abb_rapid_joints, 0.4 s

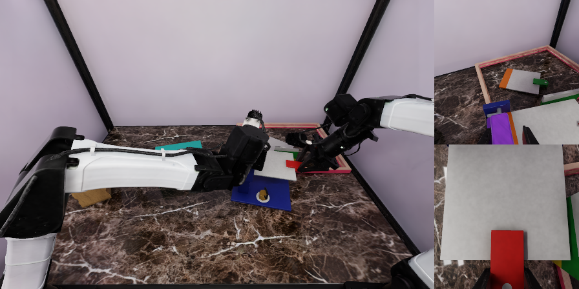R joints 15 91 71 -56 -28 -63, 311 -255 154, 12 51 -85, 98 -22 1, 28. L joints -67 122 96 3 -42 -15, 336 -100 221, 88 -37 -31, -39 -92 0, 26. Camera -89 1 581, 76 1 -65, 0 -100 -1
T_ROB_R: MoveAbsJ [15.5,91.2,71.5,-55.9,-28.2,-62.8], vmax, fine, tool0;
T_ROB_R: g_MoveTo 27.5;
T_ROB_L: MoveAbsJ [-67.3,122.2,96.1,3.0,-41.8,-15.0], vmax, fine, tool0;
T_ROB_L: g_MoveTo 25.7;

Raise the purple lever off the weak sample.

T_ROB_R: MoveAbsJ [15.4,91.3,71.3,-56.0,-28.1,-63.0], vmax, fine, tool0;
T_ROB_R: g_MoveTo 0.0;
T_ROB_L: MoveAbsJ [-67.6,122.5,97.7,1.8,-43.2,-12.6], vmax, fine, tool0;
T_ROB_L: g_MoveTo 26.0;
